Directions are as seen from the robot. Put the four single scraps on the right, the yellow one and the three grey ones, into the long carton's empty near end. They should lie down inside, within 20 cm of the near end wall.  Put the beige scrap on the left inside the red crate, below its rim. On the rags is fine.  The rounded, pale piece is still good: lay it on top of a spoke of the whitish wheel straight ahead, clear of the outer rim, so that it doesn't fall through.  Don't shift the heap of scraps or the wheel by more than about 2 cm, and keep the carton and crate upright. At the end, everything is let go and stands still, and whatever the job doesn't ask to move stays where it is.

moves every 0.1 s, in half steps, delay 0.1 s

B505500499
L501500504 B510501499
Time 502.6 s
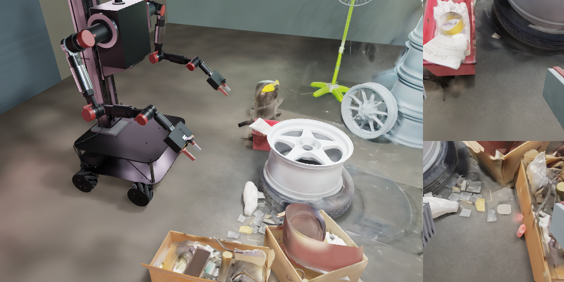C534 R482731559569569478468502405070e363688594 L528742753570568478472498404070e409690794 E500556

R499502504 L501500504 B515501500
B518502500
B519502500
B519503500
B519503500
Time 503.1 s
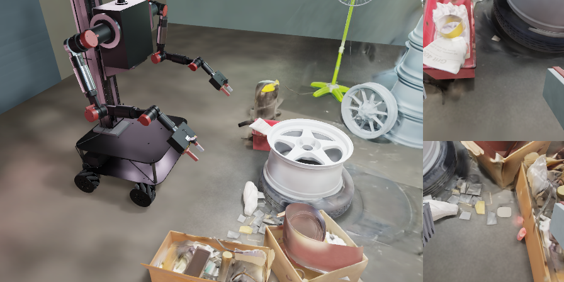C534 R486731558569569478468502405070e367688593 L532742752570568478472498404070e413690793 E500556

B518503500
B518503500
B518502500
B519502500
B519502500
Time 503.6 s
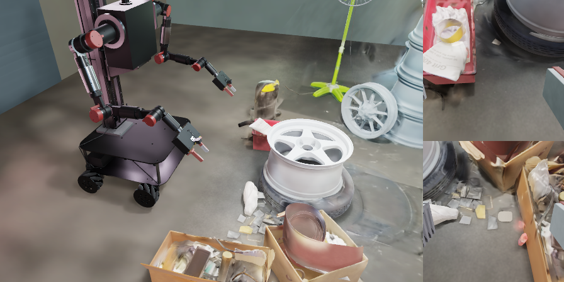C534 R492731557569569478468502405070e373688592 L538742751570568478472498404070e419690792 E500556

B519503500
B519503500
B519503500
B519503500
B519502500
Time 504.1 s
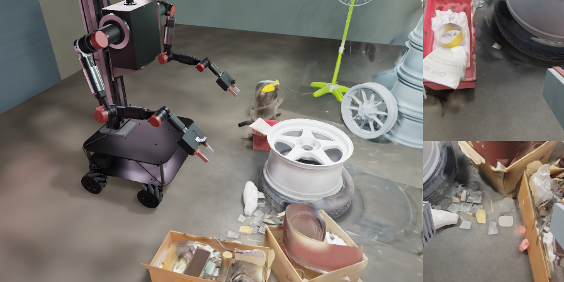C534 R498731556569569478468502405070e379688590 L544742749570568478472498404070e425690791 E500556

B519502500
B519502500
B519503500
B519503500
B518503500
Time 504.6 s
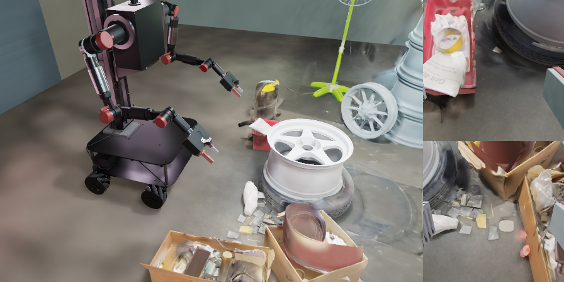C534 R504731554569569478468502405070e385688589 L550742748570568478472498404070e431690789 E500556

B518503500
B518503500
B519503500
B519502500
B519502500
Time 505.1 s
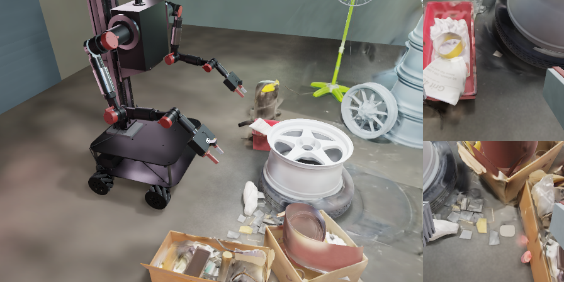C534 R510731553569569478468502405070e391688588 L556742747570568478472498404070e437690788 E500556

B519502500
B519503500
B519503500
B519503500
B519503500
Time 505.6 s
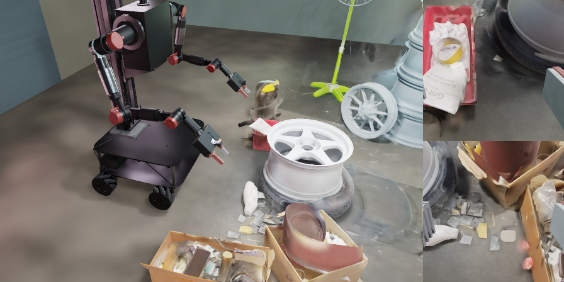C534 R516731552569569478468502405070e397688587 L562742746570568478472498404070e443690787 E500556

B519503500
B519502500
B519502500
B518502500
B518503500
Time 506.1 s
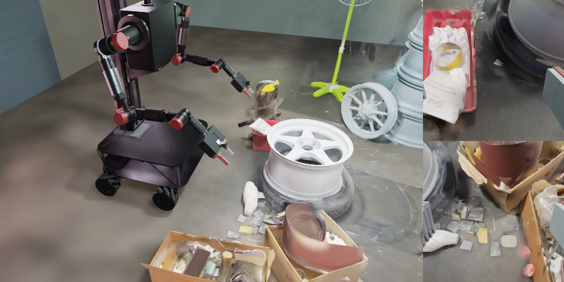C534 R522731550569569478468502405070e403688585 L568742744570568478472498404070e450690786 E500556

B518503500
B519503500
B519503500
B519503500
B519503500
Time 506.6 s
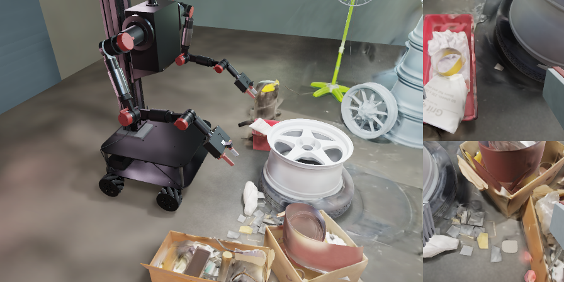C534 R528731549569569478468502405070e409688584 L574742743570568478472498404070e455690784 E500556

B519502500
B519502500
B519502500
B519503500
B519503500
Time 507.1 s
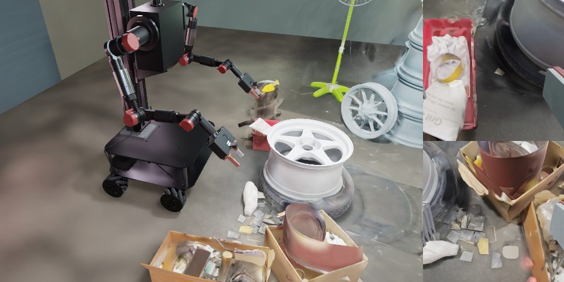C534 R534731548569569478468502405070e415688583 L580742742570568478472498404070e461690783 E500556

B519503500
B519503500
B518502500
B518502500
B518502500
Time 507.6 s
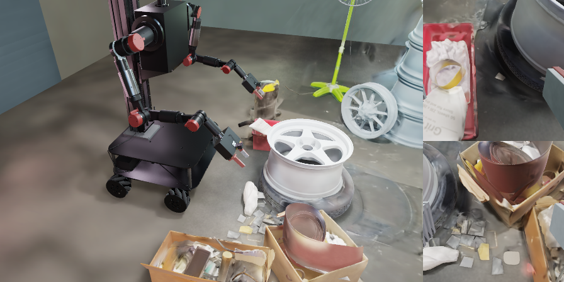C534 R540731547569569478468502405070e421688581 L586742740570568478472498404070e468690782 E500556

B519503500
B519503500
B519503500
B519503500
B519503500
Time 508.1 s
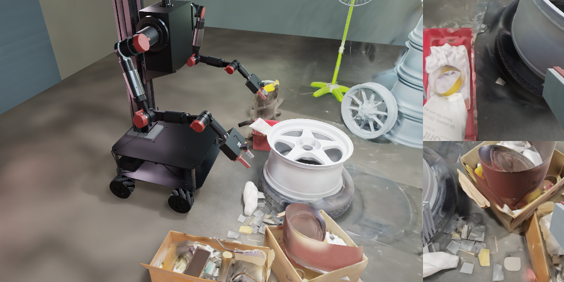C534 R546731545569569478468502405070e427688580 L592742739570568478472498404070e473690781 E500556

B519503500
B519502500
B519502500
B519502500
B519503500
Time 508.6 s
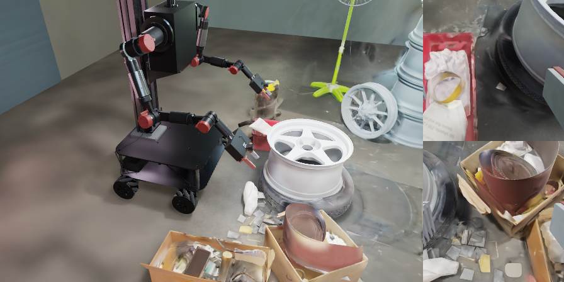C534 R552731544569569478468502405070e432688579 L598742738570568478472498404070e479690779 E500556

B519503500
B518503500
B518503500
B518503500
B519502500
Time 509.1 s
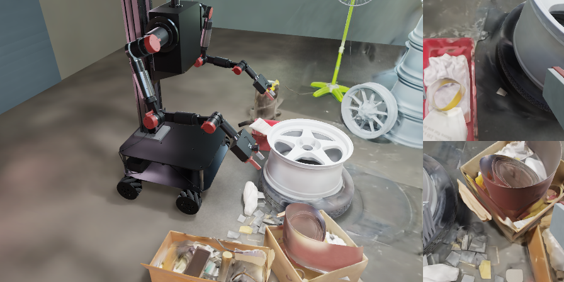C534 R558731543569569478468502405070e439688578 L604742737570568478472498404070e486690778 E500556

B519502500
B519502500
B519503500
B519503500
B519503500
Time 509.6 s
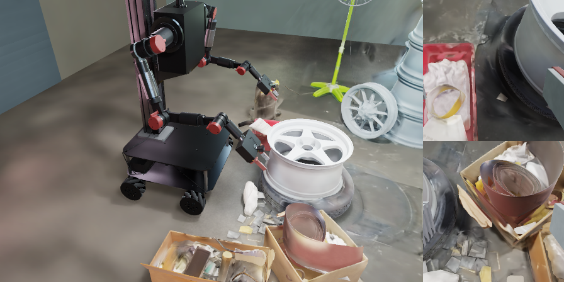C534 R564731541569569478468502405070e445688576 L610742735570568478472498404070e491690777 E500556

B519503500
B519503500
B519502500
B519502500
B519502500
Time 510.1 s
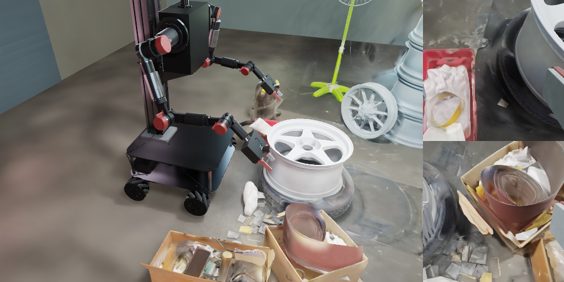C534 R570731540569569478468502405070e451688575 L616742734570568478472498404070e498690775 E500556

B518503500
B518503500
B518503500
B519503500
B519503500
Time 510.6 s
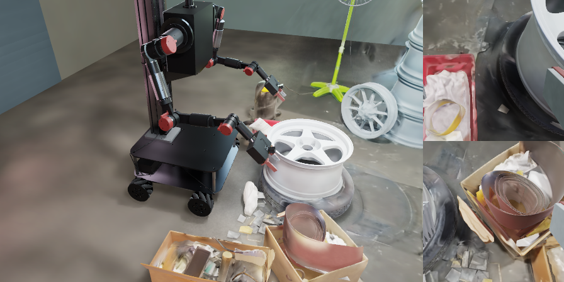C534 R576731539569569478468502405070e457688574 L622742733570568478472498404070e503690774 E500556

B519503500
B519502500
B519502500
B519502500
B519503500
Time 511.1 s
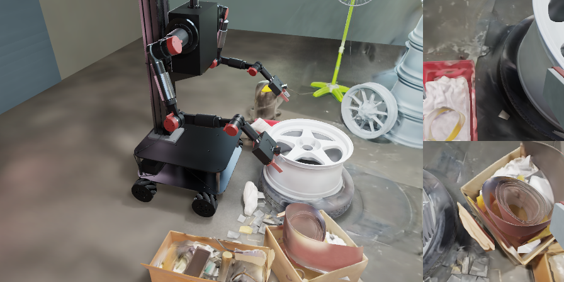C534 R582731538569569478468502405070e463688572 L628742731570568478472498404070e509690773 E500556

B519503500
B514502500
B509502500
hold
hold
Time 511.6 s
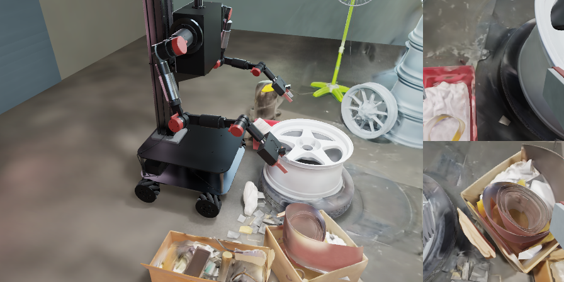C534 R587731537569569478468502405070e468688571 L633742730570568478472498404070e514690772 E500556

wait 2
R499508503501500502500e502500499
R497532509505500509500e508498499
R492564519507498517500e516496499
R484590530509498522500e523496499
R475610540514496529500e529494499
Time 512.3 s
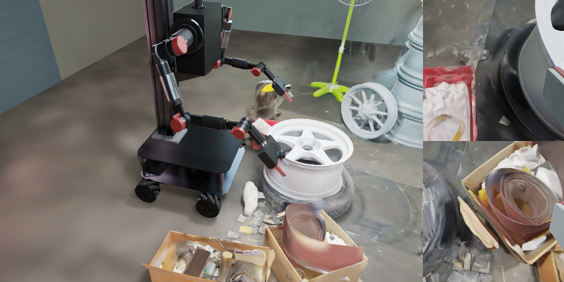C534 R586740540563575481469502405070e470687571 L633742730570568478472498404070e515690772 E500556

R464620545515496535500e537492497
R450624547514498537500e539490498
R437620547511496541500e539488498
R426610545511496541500e539488498
R418596539510498539500e537488499
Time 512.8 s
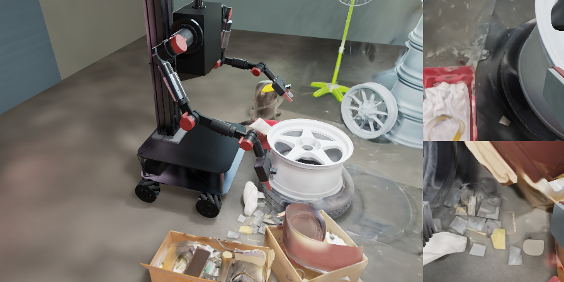C534 R573772552534594493471504404070e480685571 L633742730570568478472498404070e515690772 E500556

R416582533508498537500e535486497
R420564526505498534500e533486498
R432546517503500528500e527488498
R447532511502500520500e519492500
R470516505502500512500e509496501
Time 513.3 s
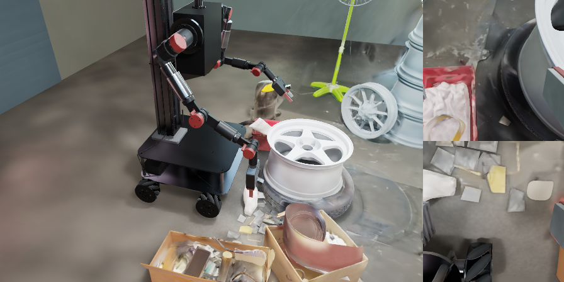C534 R552791559504600499471500404070e488682570 L633742730570568478472498404070e515690772 E500556

R488506502e504498499
hold
hold
hold
hold
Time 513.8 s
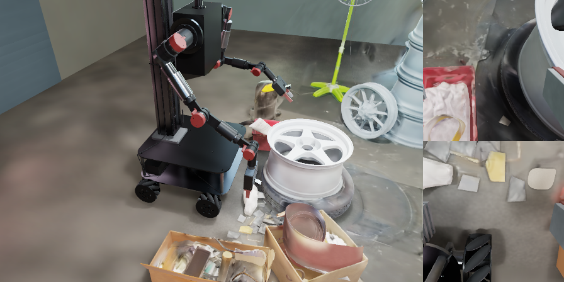C534 R549793560500600500471500404070e490681570 L633742730570568478472498404070e515690772 E500556

R500512500500500500495
R501524502500500500495
R501526502
R502526499
R502526499
R504526499
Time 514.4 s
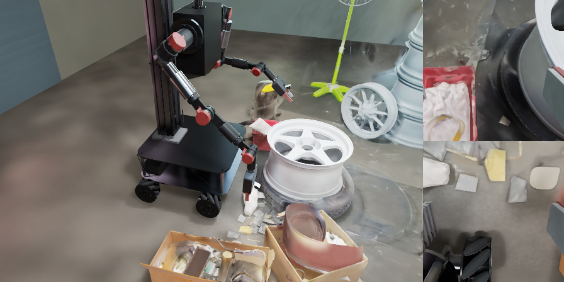C534 R548799560499600500470500404067e496678570 L633742730570568478472498404070e515690772 E500556

R504526501
R508514499
R502520499
R499526498
R502532499
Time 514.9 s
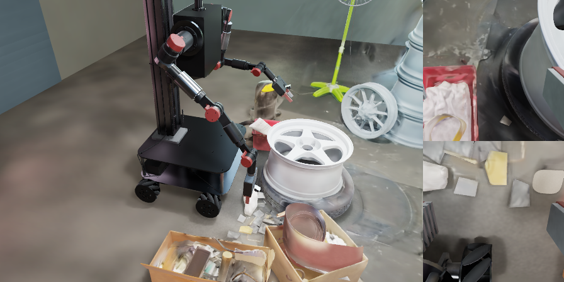C534 R549804560500600500470500404067e505675570 L634742731570569479472499404070e515693772 E500556

R500532500
R500530500 L498494501
R500530500 L498492501
R500530500 L500492500
R500522500 L500490500
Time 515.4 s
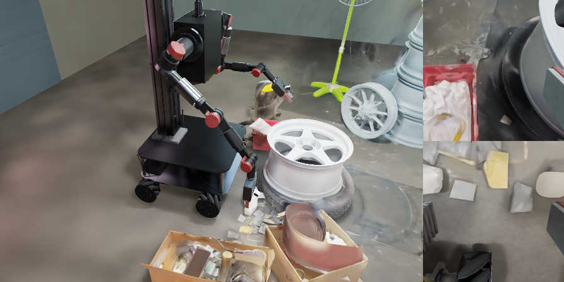C534 R549812559500600500471500404067e505682570 L633744731570569479472499404070e516701773 E500556

R500522500 L498488501
R500526500 L498488501
R500530500 L500492500
R500530500 L500492500
R500530500 L500490500
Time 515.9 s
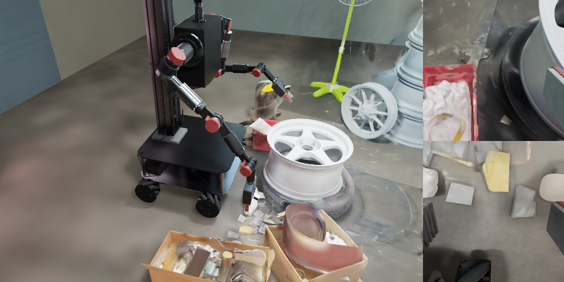C534 R549818559500600500471500404067e505689570 L633743731570569479472499404070e517707773 E500556

R500532500 L500490500
R500532500 L500490500
R500520500 L498490501
R500520500 L498488501
R500526500 L500488500
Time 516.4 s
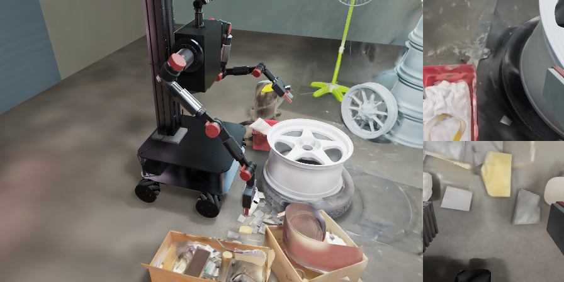C534 R550825559500600500470500404067e505696570 L633743731570569479472499404070e519714773 E500556

R500532500 L500492500
R500532500 L498492501
R500530500 L500492500
R500530500 L500490500
R500530500 L500488500
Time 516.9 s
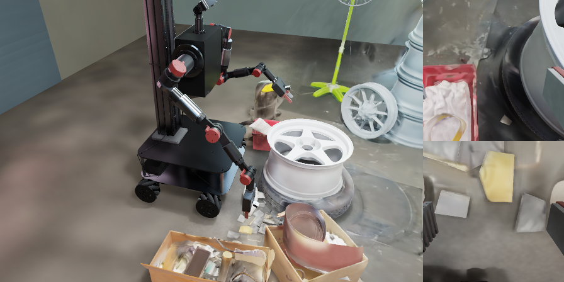C534 R550832559500600500471500404067e505703570 L634744731570569479472499404070e522720773 E500556

R500522500 L498490501
R500522500 L498490501
R500526500500498500500 L500488500
R502530499 L500490500
R500530500 L498492501
